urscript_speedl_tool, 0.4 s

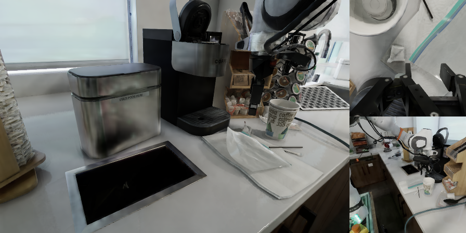R 250 209 534, 1 100 -3, -37 -3 -93, 47. Camera 319, 2 41 91, 100 -4 0

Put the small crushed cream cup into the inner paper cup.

speedl(in_tool([-0.014, -0.028, 0.026, 0.00, -0.02, -0.08]), a=5)
rq_move(121)
